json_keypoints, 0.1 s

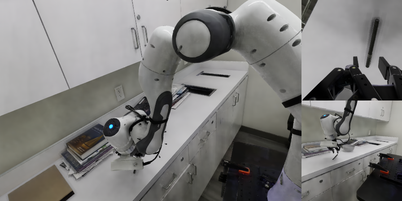R 620 -19 64, 17 -40 -90, 90 43 -2, 40. Camera 174 423 685, 50 -74 -45, -86 -49 -15
{"arm": {"points": [600.3, 28.5, 172.5, 593.2, -32.1, 64.9, 647.3, -6.4, 63.6]}}

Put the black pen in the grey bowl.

{"arm": {"points": [613.7, 25.7, 146.8, 608.5, -33.1, 38.2, 662.3, -7.1, 38.0]}}
